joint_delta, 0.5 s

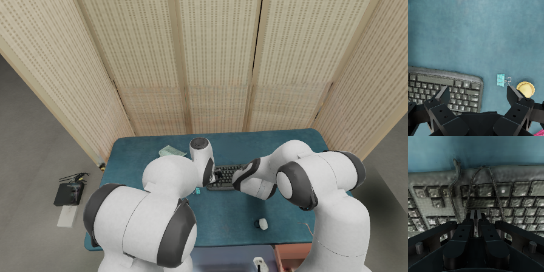R joints 12 27 6 -140 34 193 112, 545 -157 40, 40 3 -91, -7 100 1, 1. L joints 37 -3 -56 -148 -12 150 115, 438 97 152, 6 -8 -99, -19 98 -9, 85. Camera -76 73 1077, 66 4 -75, 3 -100 -3

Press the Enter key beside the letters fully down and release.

R551465451494515468496540 L500500500500500500500501
